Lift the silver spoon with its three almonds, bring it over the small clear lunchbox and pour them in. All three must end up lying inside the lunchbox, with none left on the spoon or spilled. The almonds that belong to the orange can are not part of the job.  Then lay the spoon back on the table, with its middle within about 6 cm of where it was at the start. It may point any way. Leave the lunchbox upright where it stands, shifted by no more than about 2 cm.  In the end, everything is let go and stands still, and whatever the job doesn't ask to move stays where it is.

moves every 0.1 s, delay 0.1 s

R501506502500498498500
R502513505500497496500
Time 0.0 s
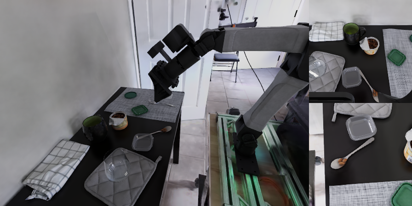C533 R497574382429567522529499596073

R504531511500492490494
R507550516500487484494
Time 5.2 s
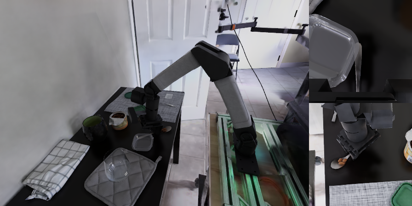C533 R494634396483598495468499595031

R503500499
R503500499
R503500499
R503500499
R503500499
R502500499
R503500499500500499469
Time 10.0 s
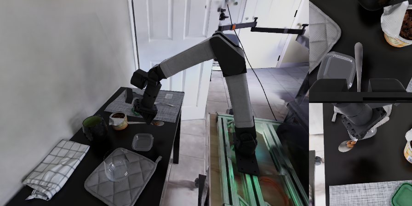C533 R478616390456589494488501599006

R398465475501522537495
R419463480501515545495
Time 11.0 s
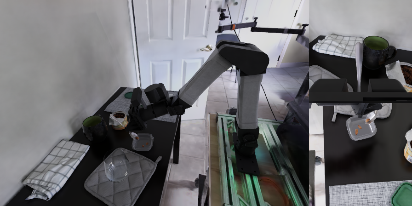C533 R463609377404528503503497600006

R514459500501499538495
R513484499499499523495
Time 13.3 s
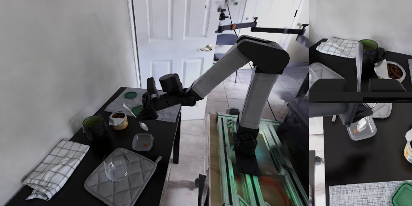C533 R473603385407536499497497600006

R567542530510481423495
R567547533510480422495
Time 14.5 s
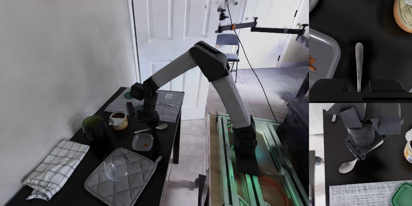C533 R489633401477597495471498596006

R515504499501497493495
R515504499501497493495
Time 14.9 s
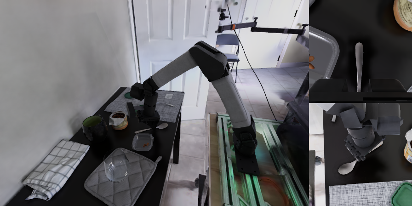C533 R490633402479598496469497595006

R509503497499499496495
R505501498
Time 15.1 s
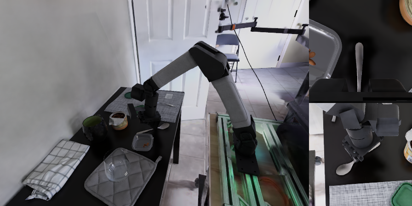C533 R492633402482598495468499595006

R502501499
hold
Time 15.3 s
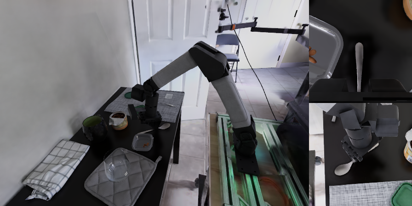C533 R493634401483598495468499595006

hold
hold
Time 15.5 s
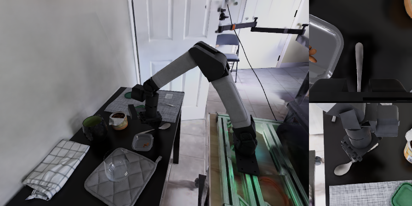C533 R493634401483598495468499595006

R499501500500500501517
R499501500500500500517
R499501500500500500521
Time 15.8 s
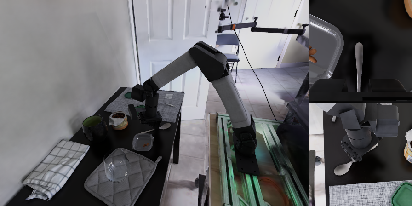C533 R493634401484599495468499595025

R498499500
R498493500
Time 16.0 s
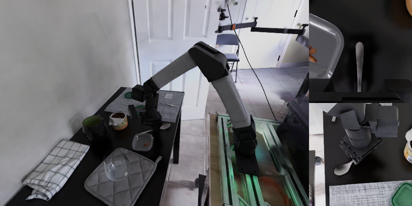C533 R493634401484599495468500595025

R498487500
R501470501
R503453502
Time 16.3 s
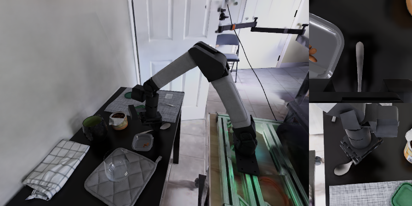C533 R494633401486599494468501595025

R507440506501500503500
R512431510502500505500
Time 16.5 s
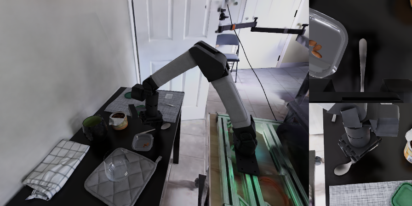C533 R495629401488599493468503595026

R514438510503500505540
R512450509503500505540
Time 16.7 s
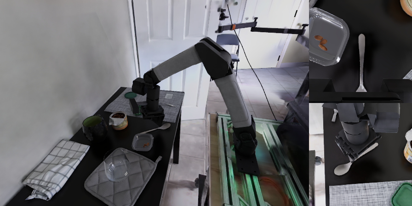C533 R498621403486599494469501595039

R507467504502499504535
R503477502501498503514
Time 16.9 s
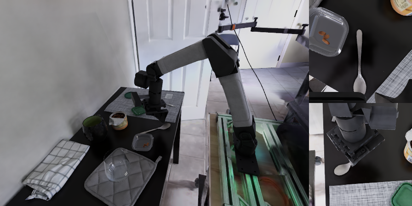C533 R500617404486599494469501595070

R499480502502499504500
R496480502502499505500
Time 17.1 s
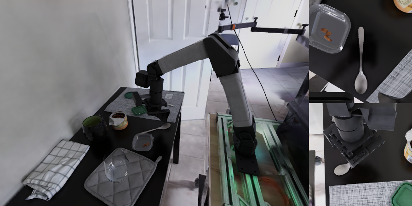C533 R501617403488599493468502595073

R494480503502499505500
R494480503503500505500
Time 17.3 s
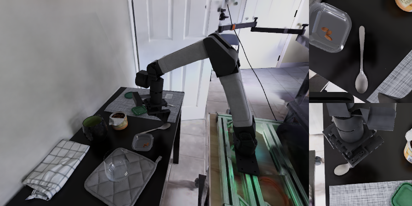C533 R501617403488599493468503595073

R494481503503500506500
R495485503502500505500
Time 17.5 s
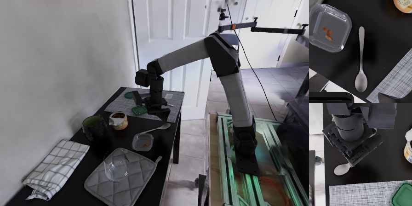C533 R501614404486599495468501595073

R497492502
R498500501
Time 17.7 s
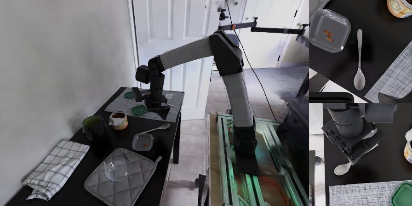C533 R500612404483598496468498595073

R500504499
R501504498
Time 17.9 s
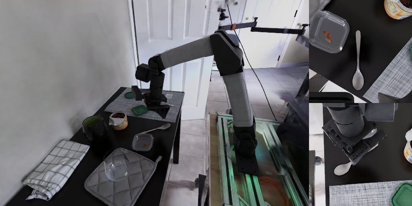C533 R499611404482598496468498595073

R500504498
R500504498
R500504498
R501504498
R501504499
R501504499
R501504499
R501504499
R501504499
R501504499
R501504499
R501504499
R501503499
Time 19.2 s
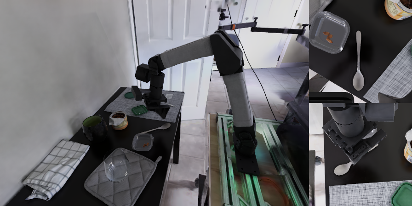C533 R499612404482598496468498595073

R501502499
hold
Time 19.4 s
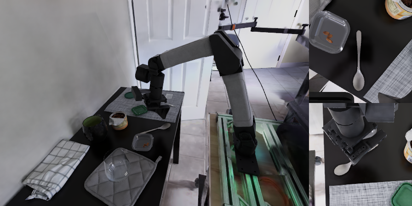C533 R500612404483598496468499595073

hold
hold
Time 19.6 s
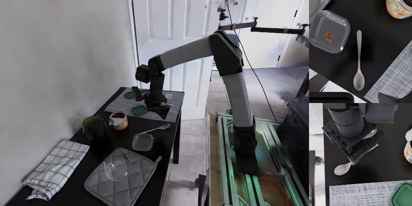C533 R500612404483598495468499595073

done
